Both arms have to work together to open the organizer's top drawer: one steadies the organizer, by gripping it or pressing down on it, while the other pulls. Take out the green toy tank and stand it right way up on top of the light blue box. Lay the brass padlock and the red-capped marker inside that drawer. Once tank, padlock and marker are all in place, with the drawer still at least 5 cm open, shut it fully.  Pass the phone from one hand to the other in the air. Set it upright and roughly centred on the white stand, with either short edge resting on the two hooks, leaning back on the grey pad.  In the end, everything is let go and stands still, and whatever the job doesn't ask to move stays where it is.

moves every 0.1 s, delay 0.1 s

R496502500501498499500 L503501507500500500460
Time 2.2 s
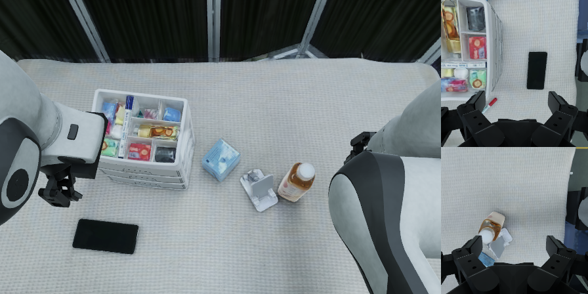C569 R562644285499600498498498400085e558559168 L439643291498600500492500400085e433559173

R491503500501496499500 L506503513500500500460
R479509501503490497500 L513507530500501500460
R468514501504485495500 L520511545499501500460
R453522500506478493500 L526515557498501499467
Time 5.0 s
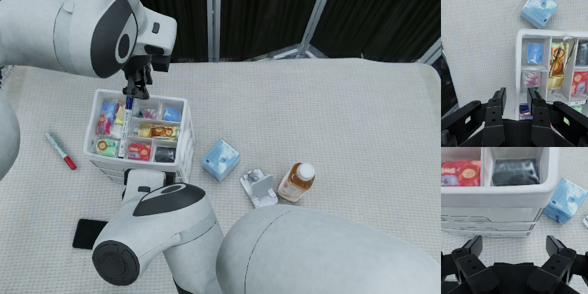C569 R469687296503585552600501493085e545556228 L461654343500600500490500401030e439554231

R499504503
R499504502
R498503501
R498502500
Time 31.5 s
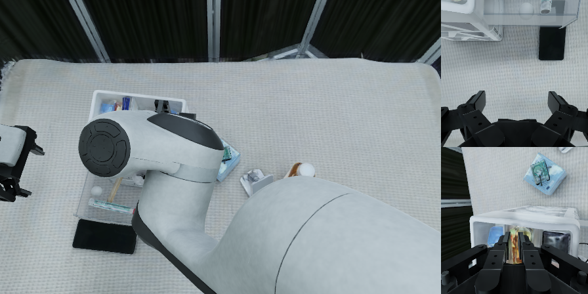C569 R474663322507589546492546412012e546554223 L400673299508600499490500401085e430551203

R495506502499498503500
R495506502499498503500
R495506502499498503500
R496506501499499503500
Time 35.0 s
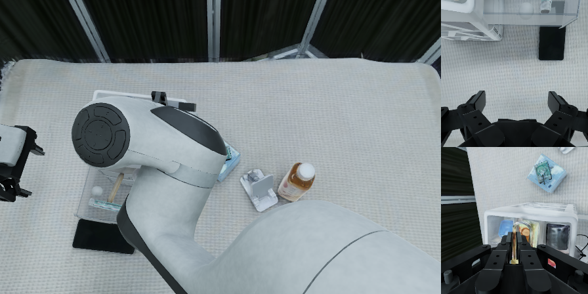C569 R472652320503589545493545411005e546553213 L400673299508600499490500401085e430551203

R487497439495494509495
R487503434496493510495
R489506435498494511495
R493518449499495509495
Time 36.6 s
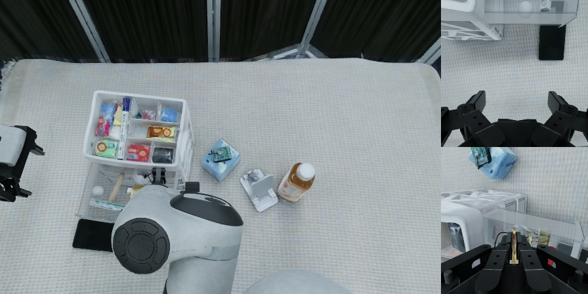C569 R469679291489591540499540409005e544552210 L400673299508600499490500401085e430551203

R487507499496501505495
R487506498496501505495
R487506498496501505495
R488506498497500504495
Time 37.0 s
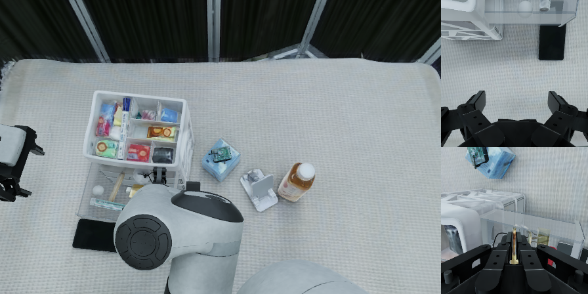C569 R469679291488591540497540408005e544553212 L400673299508600499490500400085e430551203

R490504499498500503495
R493503500
R497501500
hold
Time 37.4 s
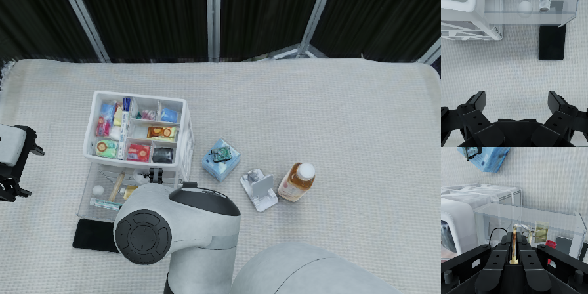C569 R466681291486592537496537407005e545553216 L400673299508600499490500401085e430551203

hold
R502499499
R502499499
R502499500
R502499500
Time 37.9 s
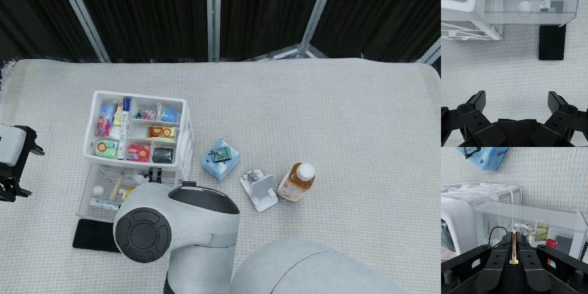C569 R465681291485592537496537407005e545553217 L400673299508600499490500401085e430551203

R502499500
R502499500
R502499500
R502499500500500499514
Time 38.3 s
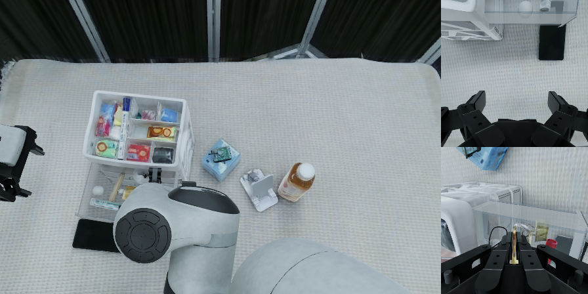C569 R465681291485592537496537407005e545553217 L400673299508600499490500401085e430551203

R502499500500500500507
R502499500500500500505
R502499500
R502499500
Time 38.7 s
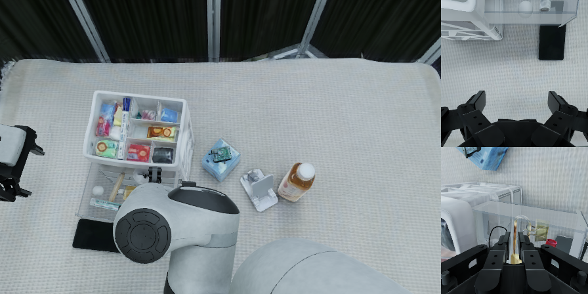C569 R465681291485592537496537407012e545553217 L400673299508600499490500401085e430551203

R502499500
R502499500
hold
hold
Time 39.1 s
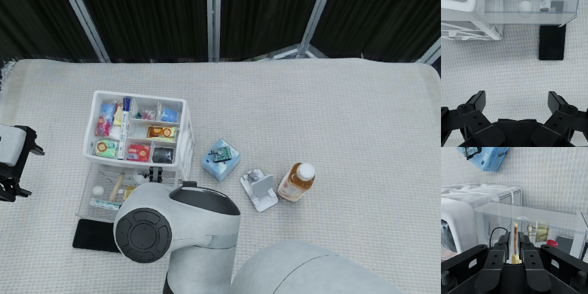C569 R466680291485592537496537407012e545553216 L400673299508600499490500401085e430551203

hold
hold
R499494498
R499488497
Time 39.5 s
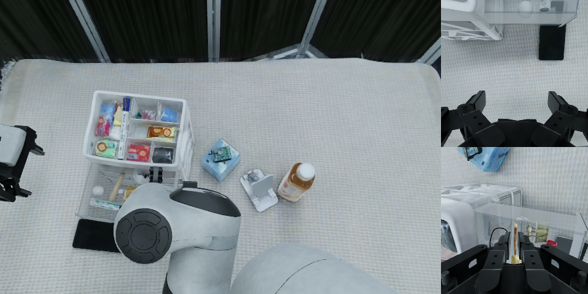C569 R466680291485592537496536407012e545553214 L400673299508600499490500401085e430551203

R499475494
R500465491502499499500
R502466487503494496500
R504471483503489492500
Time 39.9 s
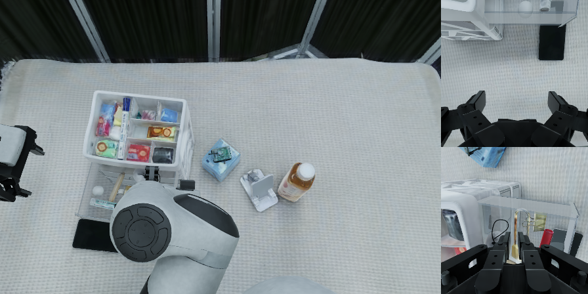C569 R464673289483592536497536407012e545552206 L400673299508600499490500401085e430551203

R505482479502482489488
R505492476500477487488
R505498474499473485492
R505501472499471484500
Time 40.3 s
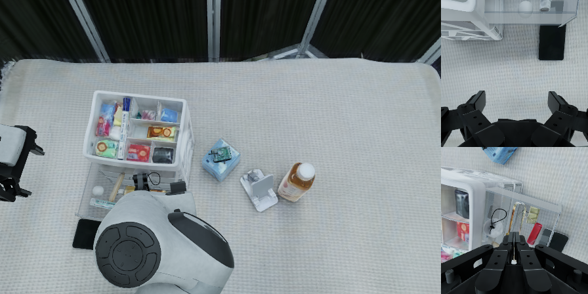C569 R463668282484592535521538410001e548552196 L400673299508600499490500401085e430551203

R504501472499470483500
R503501472499469483500
R503500472499469483499
R502499472498469484499
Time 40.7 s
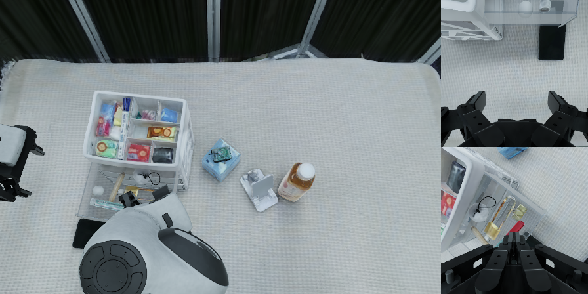C569 R463668274488594531555532423001e550552193 L400673299508600499490500401085e430551203

R503499472498469484499
R502499472499469484499
R503502476499469483499
R503505480499469483499
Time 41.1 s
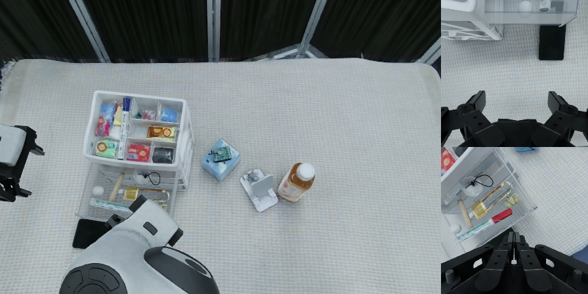C569 R463668266491596528578524442001e553552191 L400673299508600499490500401085e430551203

R504514492499469483499
R504522503499469483499
R504526509499473484499
R502529511498477486499
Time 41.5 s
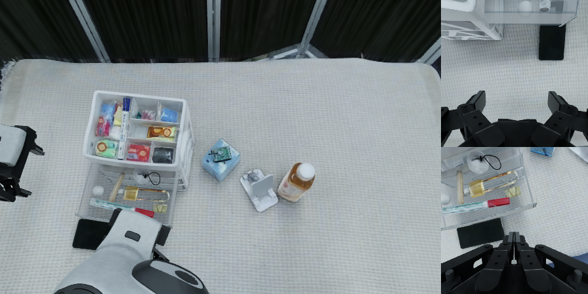C569 R464671262497596527596510474001e552552193 L400673299508600499490500401085e430551203

R499525510498483489499
R496518510498487492499
R494511510499492495499
R493506510499496497499
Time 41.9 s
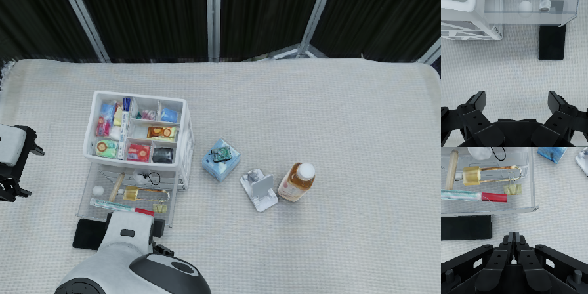C569 R465677262501597526599502489001e550552198 L400673299508600499490500401085e430551203

R494504510499498498499
R494503510
R495504509
R496504508
